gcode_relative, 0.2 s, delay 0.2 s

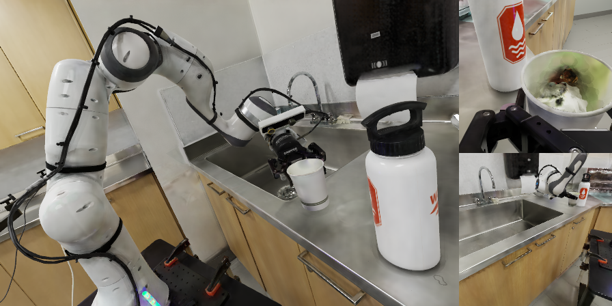R 385 -340 115, -67 -68 -30, -70 71 -3, 83. Camera -67 -581 400, 65 69 -31, 61 -72 -32

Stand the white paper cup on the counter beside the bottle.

G91 G1 X1.2 Y-8.1 Z-0.5 A-0.1 B0.1 C0.2 S81.9
